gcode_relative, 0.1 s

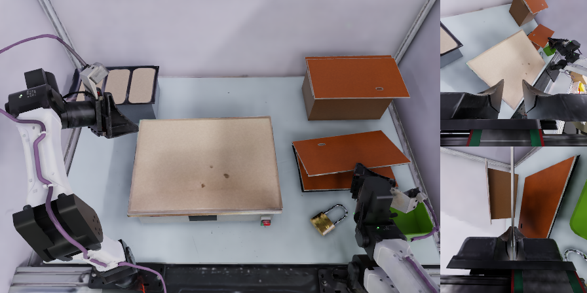R 289 -331 123, 86 -40 -32, -38 -9 -92, 5. L 297 284 299, 49 -75 -44, -61 -66 45, 42. Camera -169 34 937, 54 3 -84, 4 -100 -2

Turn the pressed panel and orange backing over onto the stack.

T1 G91 G1 X0.7 Y-1.3 Z-3.5 A0.6 B0.1 C-0.3 S0.0
T2 G91 G1 X0.0 Y0.0 Z0.0 A0.0 B0.0 C0.0 S41.7
